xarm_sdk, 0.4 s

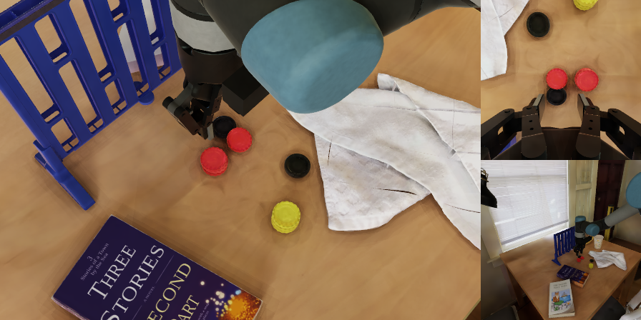R 664 39 48, -1 0 -100, -12 99 0, 42. Camera 414 219 536, 35 -29 -89, -63 -77 1
arm.set_servo_cartesian([664.4, 39.3, 48.1, 180.0, -0.3, -173.0])
arm.set_gripper_position(423)

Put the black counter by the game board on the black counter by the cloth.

arm.set_servo_cartesian([669.2, 32.1, 49.0, 180.0, -0.3, -177.0])
arm.set_gripper_position(425)
